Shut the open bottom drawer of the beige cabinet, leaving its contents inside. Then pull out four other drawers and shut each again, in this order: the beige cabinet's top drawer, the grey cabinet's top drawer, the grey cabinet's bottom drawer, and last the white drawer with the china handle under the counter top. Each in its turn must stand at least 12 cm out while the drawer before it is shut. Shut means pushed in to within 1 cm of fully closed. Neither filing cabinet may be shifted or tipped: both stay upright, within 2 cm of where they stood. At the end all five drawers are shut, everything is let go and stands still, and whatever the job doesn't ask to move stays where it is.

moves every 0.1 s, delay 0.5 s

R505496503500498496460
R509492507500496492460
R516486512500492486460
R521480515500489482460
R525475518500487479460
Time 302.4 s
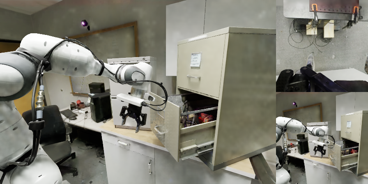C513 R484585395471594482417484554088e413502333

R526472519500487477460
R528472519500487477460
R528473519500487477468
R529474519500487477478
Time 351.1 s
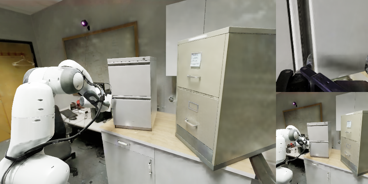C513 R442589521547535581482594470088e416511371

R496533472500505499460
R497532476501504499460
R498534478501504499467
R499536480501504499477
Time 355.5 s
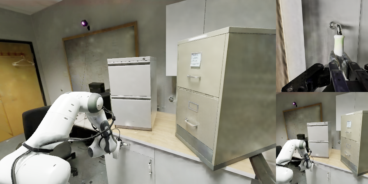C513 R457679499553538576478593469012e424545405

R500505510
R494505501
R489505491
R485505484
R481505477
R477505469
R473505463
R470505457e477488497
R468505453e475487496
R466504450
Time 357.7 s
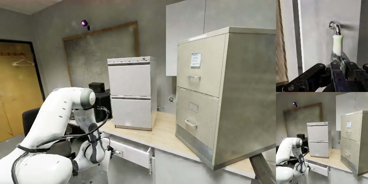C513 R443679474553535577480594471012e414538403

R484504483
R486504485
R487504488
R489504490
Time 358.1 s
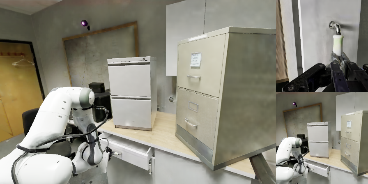C513 R441679471553536577480593471012e413538402

R489504491
R490504492
R490504492
R490504493
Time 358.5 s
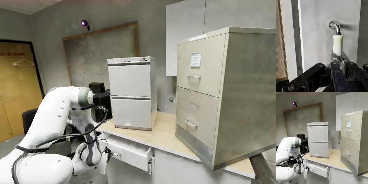C513 R440679469553536577480593471012e412537402

R491504494
R492504495
R497504505
R503504515
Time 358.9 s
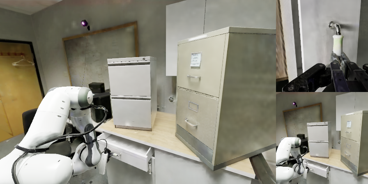C513 R439679468553536577480593470012e411537402

R508504525
R513504534
R519504544
R522504550
R525504555
R527504558
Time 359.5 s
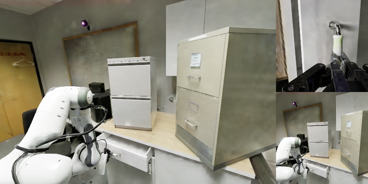C513 R439679468553536577479593470012e411537402

R528504560
R528504561
R527504558
R525505554e507524513
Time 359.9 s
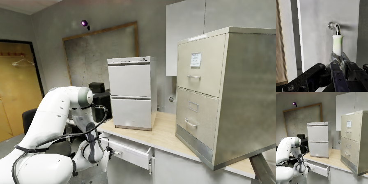C513 R444679475554538575478593469012e413538402

R518505543e503521512
R516505538
R514505535
R511505529
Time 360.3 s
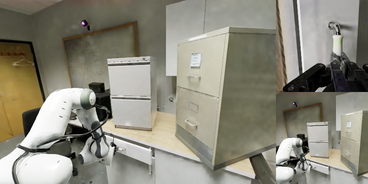C513 R450679487554538575478593469012e415541404

R510505528
R510505527
R509505527
R509505526
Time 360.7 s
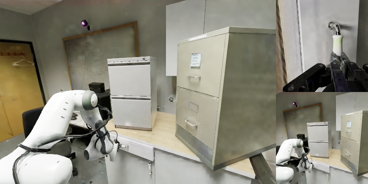C513 R454679494554538575478593469012e417543405

R509505525e497517509
R508505525e496516509
R507505524
R507505523
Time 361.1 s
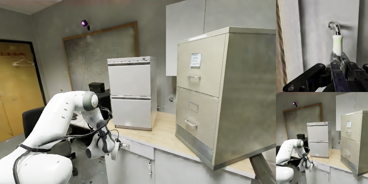C513 R456679497554538575478593469012e417545406

R507505523
R508505525
R508505525
R508505525
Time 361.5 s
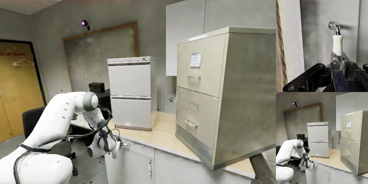C513 R457679499554538575478593469012e417545407

R508505525
R508505525
R508505525
R508505525
R508505525
R508505525
R505505520501499499531
R503505515501499499531
R499504508501499499533
R495504497501499499523
R491500487501499498518
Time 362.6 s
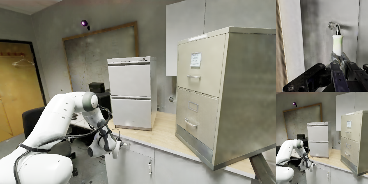C513 R457679499554538575478593469012e416546407

R489494479501499498508
R487484472501499497518
R487476468501500497514
R491476474501500497511
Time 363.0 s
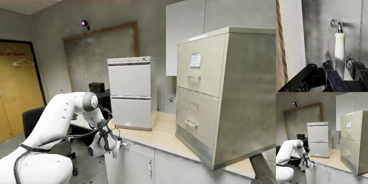C513 R457679501553538576477593470042e416546407

R492473474501501498516
R493472473502501498515
R494473473502501497519e488474482
R494474474502501497510e487476483
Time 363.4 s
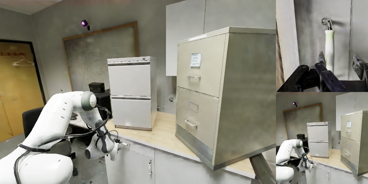C513 R452680494552538576477592469064e414543406

R496477479502501497508
R498479484502502497500
R502483491502502497500
R504486496502502497500
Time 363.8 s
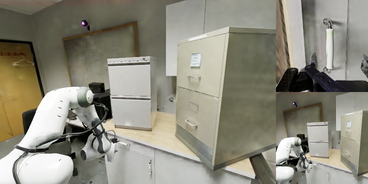C513 R448674486551539577477592469081e411537402

R506489499501502497500
R506491501501502497500
R506493502501501497500
R505493502501501497500
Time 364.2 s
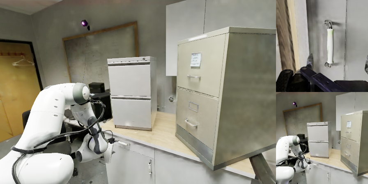C513 R446670481551539577477592469088e409532398

R504494502501501497500
R502496501
R501498501
hold
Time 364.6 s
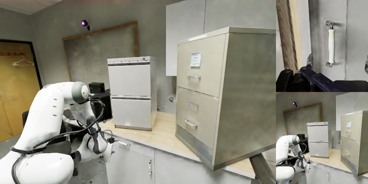C513 R446669480552538577477592469088e409531397

hold
hold
hold
hold
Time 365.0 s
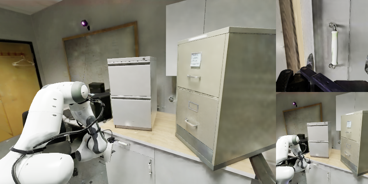C513 R447668481553536576478593471088e408531397

hold
hold
hold
hold
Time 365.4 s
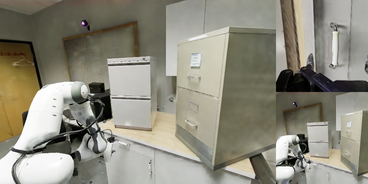C513 R447668481553536576479593470088e408530397

hold
hold
hold
hold
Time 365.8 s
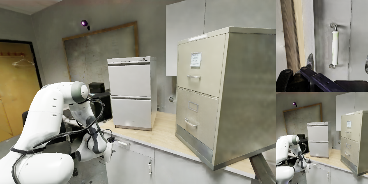C513 R447668481553536576479593470088e408530397

hold
hold
hold
hold
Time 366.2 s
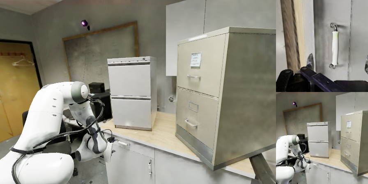C513 R447668481553536576479593470088e408530397

done
